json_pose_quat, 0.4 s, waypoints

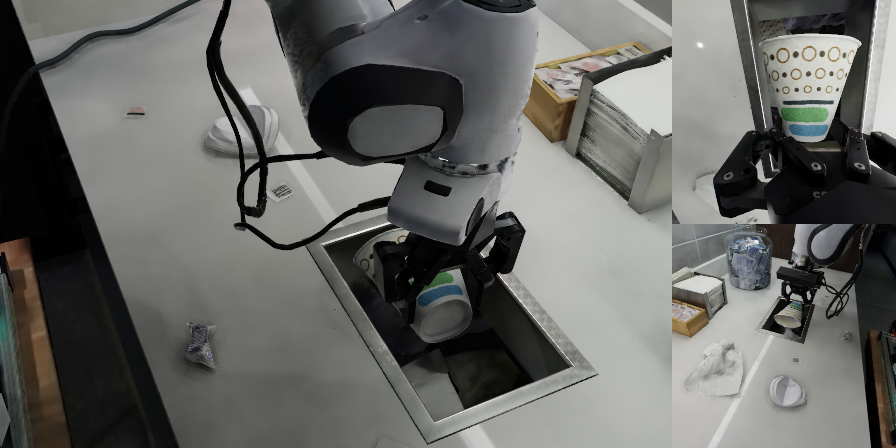R 492 -96 32, 0 2 -100, 100 -6 0, 67. Camera 194 -568 653, 27 68 -68, 93 -37 0
{"arm": {"position": [0.492, -0.096, 0.032], "rotation": [0.010, -0.729, -0.685, -0.008], "gripper": 0.067}}

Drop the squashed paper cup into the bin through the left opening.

{"arm": {"position": [0.498, -0.114, 0.031], "rotation": [-0.002, -0.729, -0.684, 0.000]}}
